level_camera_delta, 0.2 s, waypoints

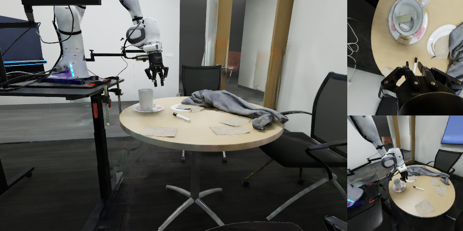R -80 160 1100, 13 98 -15, 84 -3 54, 38. Camera 332, 0 29 96, 100 0 0

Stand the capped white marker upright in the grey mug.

R537533481498498500501
